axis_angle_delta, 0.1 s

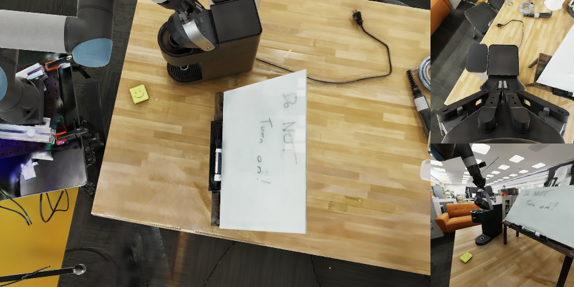R 602 121 427, 44 9 -89, 20 -98 0, 1. Camera 633 -402 1479, 1 16 -99, 100 -4 0

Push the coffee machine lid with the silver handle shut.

position: -6.7 -1.5 -4.0; rotation: 0.20 -0.98 -0.02 18.3; gripper: 0.0
